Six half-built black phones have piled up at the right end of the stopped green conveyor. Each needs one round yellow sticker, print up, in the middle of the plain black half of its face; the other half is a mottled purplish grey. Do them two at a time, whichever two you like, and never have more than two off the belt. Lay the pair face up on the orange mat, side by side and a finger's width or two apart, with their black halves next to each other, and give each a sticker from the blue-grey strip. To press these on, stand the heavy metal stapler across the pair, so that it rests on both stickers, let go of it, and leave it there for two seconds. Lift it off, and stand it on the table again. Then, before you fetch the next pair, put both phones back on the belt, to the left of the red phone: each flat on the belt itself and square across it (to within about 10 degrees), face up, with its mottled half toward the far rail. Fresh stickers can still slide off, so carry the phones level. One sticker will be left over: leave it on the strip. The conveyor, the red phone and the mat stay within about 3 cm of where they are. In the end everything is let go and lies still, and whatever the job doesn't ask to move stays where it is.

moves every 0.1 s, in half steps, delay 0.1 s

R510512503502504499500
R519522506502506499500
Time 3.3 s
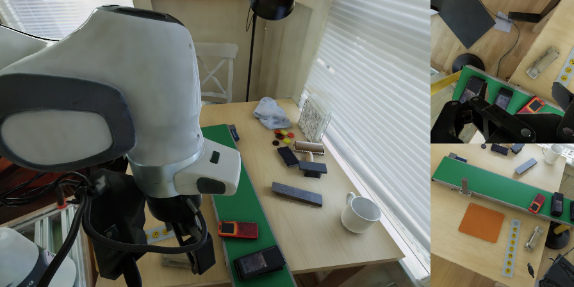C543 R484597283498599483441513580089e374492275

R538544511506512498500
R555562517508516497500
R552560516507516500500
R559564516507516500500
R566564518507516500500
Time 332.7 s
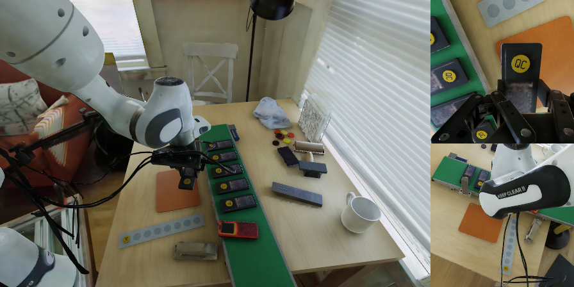C543 R478644364503600499402503520051e422499300

R586514546500538507490
R588518555500538507490
R587522560499536508490
R583524568498536507490
R579524576498536507490
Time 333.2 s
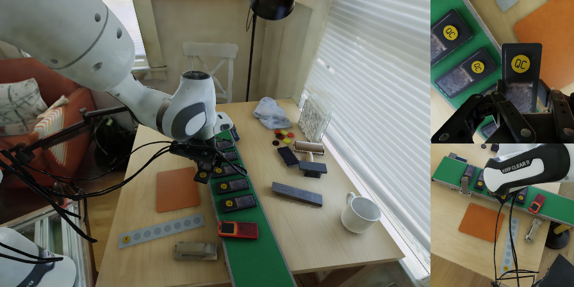C543 R494643370501600500409501541051e431504302

R574526580496536505490
R565526588496536505490
R557528594496538505490
R550528598494538505490
R536530603494538505490
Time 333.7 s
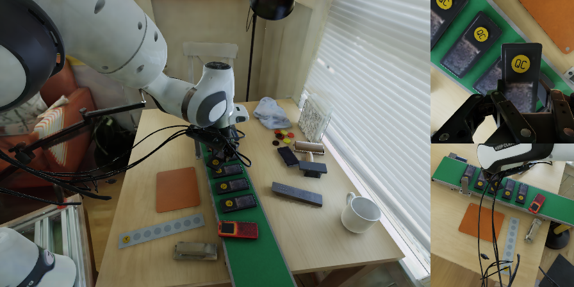C543 R504642385501600501421500561051e439512308

R526530605494538505490
R519530603495536504490
R509530603495538504490
R501530602494538505490
R495532601494538505490
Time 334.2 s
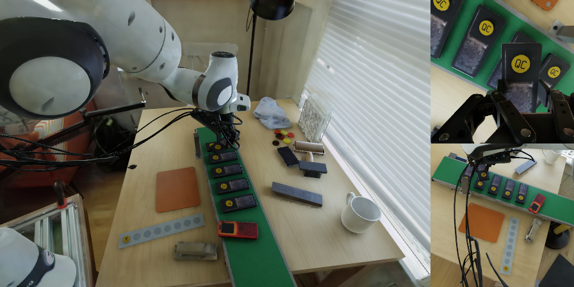C543 R507642403501600501436499577051e442520318

R488532601494538505490
R482532600495540506490
R477532597495540506490e495566581
R471540596496542505490e491570582
R469546593495544504490
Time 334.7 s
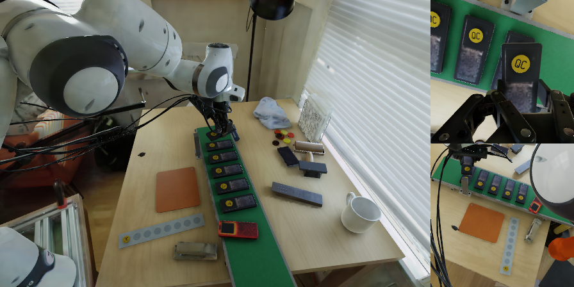C543 R503642421500600502455499589051e442528328

R472548576494538505490
R477560559494536505490
R485566544495532506490
R489570533495530506490
R493560520495522506490
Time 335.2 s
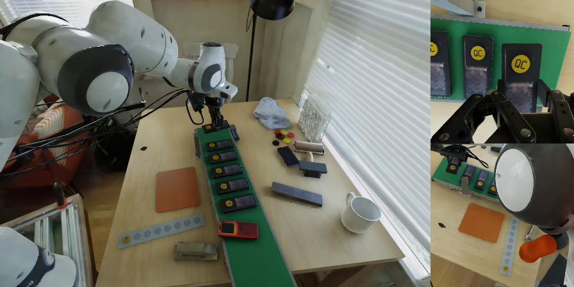C543 R499647432500600502474498596051e440534336

R494558512494514505490
R495556506494508505490
R492554503494506505490
R491554502495504504490
R491546502495504504490
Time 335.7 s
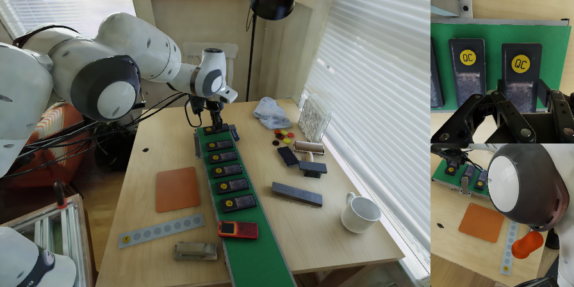C543 R499652433499600502478498597051e441539339

R492544499494504502490
R490544497496504501490
R490546493496504501490
R488544494
R488542494
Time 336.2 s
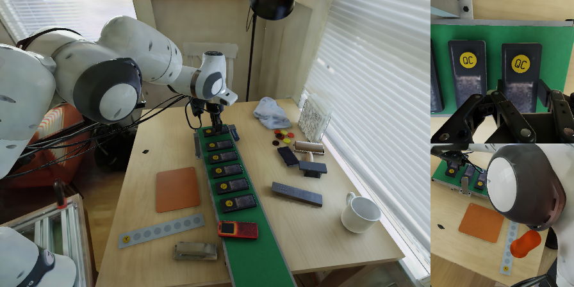C543 R499654433499600501478499598051e441540339

R489538496
R489536496
R490534497
R489532498
R493522500
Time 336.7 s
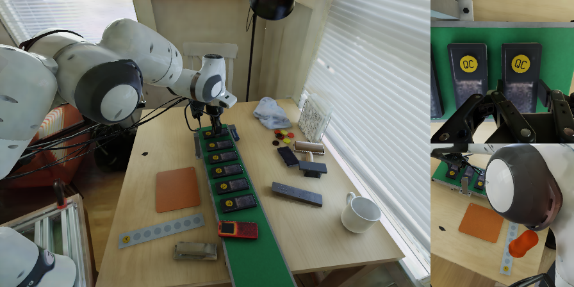C543 R498657432499600500479500598051e441540340

R497510502
hold
R501496502
R501496502
R501496502
R501496502
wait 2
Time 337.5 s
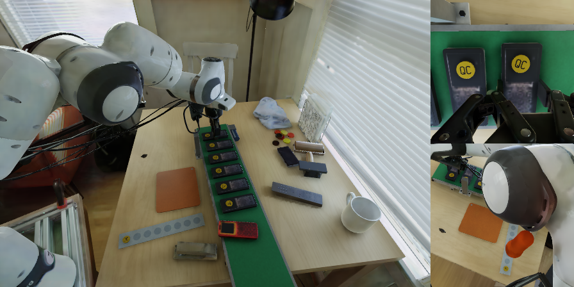C543 R497658432499600500480500598051e441542340

hold
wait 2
R499500498498500501514
R499500498498500501509
R499500498498500501509
R499500498498500501509
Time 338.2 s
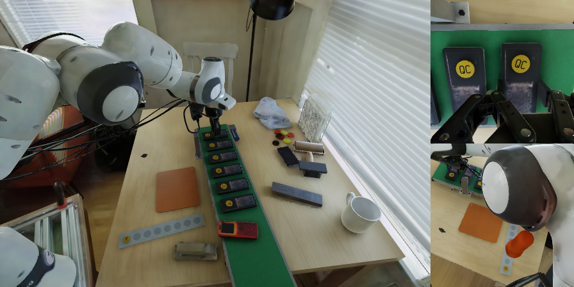C543 R497658432499600500480500598060e441542340

hold
hold
hold
hold
hold
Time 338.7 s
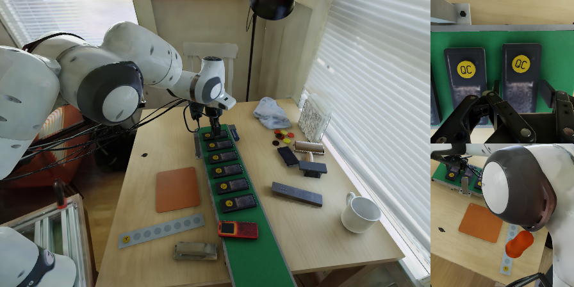C543 R497658432498600499480501598060e441541340

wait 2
R500488500
R500476500
R500456500
R499436498
R506428495
R513426490
R528418487
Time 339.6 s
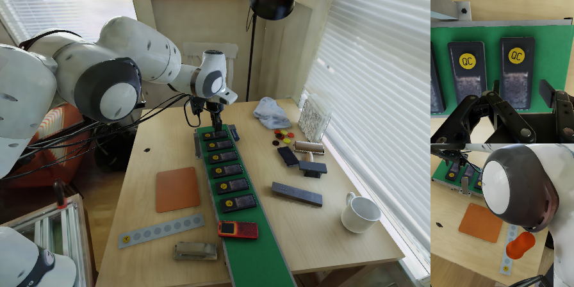C543 R499650433499600499481501598060e440540340

R543410483
R553404481
R560400480
R551412482
R542426486
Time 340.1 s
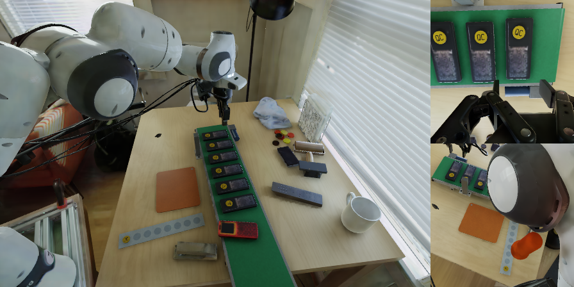C543 R509634431499600499482501598060e441537338

R523454491
R509476496
R502490496
R499496496
hold
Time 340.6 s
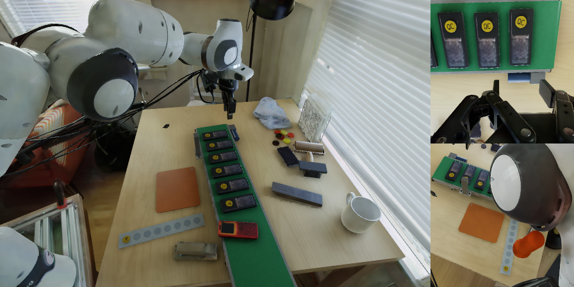C543 R512629430499600499481501598060e441537338

hold
hold
hold
hold
hold
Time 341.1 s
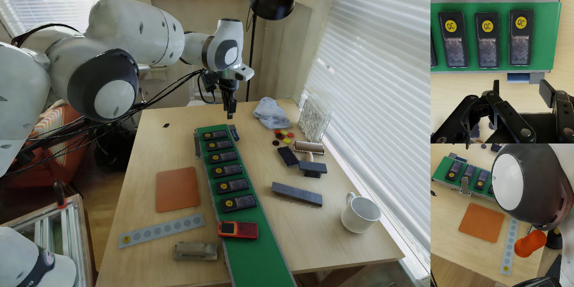C543 R512628430498600499480500598060e442537337

hold
hold
hold
hold
hold
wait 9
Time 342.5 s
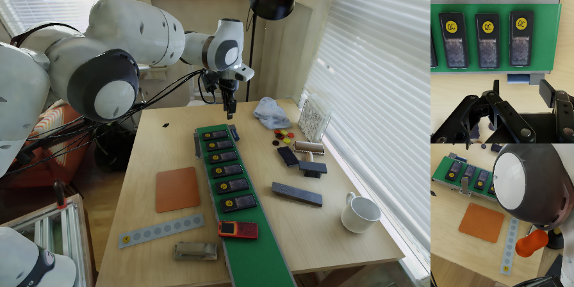C543 R512628430498600499480500598060e442537337

hold
hold
hold
hold
hold
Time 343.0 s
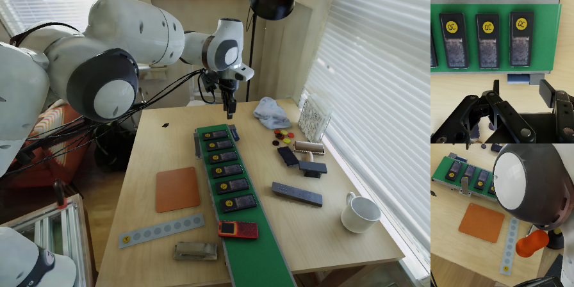C543 R511628430498600499480500598060e442537337

done
